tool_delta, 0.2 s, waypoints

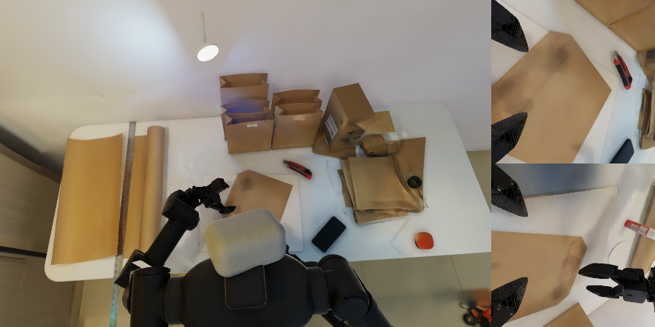R 37 1255 200, -49 64 58, 32 -49 81, 92. L -77 1263 373, 63 74 22, 32 0 -95, 92. Camera 1317, -2 92 39, 100 2 0

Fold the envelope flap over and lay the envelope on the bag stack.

R498497502500500500460 L498500503500500500460
